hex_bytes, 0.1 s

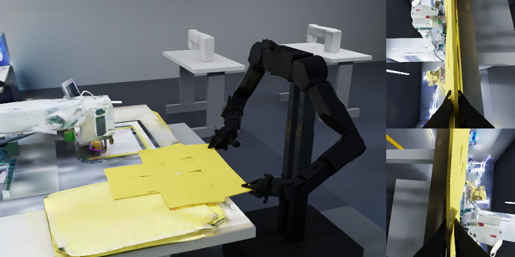R 82 777 1856, -64 22 -73, -14 -98 -16, 9. L 203 787 1483, -96 7 29, 7 100 -2, 8. Base. Camera 811, 0 34 94, 100 0 0

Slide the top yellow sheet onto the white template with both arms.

7A47E376F7F8807805FFF8AA7F581C8057F580CFFF800800800
